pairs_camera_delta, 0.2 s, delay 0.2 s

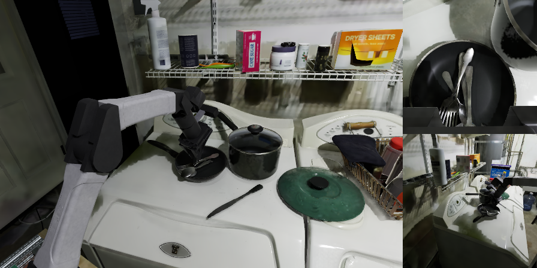R -22 81 761, 33 59 74, 77 29 -57, 26. Camera 542, -5 -86 -50

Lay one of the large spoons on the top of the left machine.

position x=-1 y=+4 z=+1 rotation rx=-0.3 ry=-0.1 rz=+0.2 grip=+1
